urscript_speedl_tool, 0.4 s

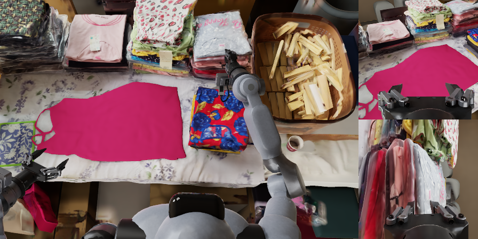R 205 1011 778, -12 47 88, -5 -88 46, 32. L -413 972 320, 33 58 74, 91 0 -40, 90. Camera 1248, 1 91 42, 100 -1 0

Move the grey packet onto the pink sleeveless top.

speedl(in_tool([0.002, -0.012, 0.008, 0.00, 0.00, 0.00]), a=5) # right
rq_move(165) # right
speedl(in_tool([0.000, 0.000, 0.000, 0.00, 0.00, 0.00]), a=5) # left
rq_move(0) # left
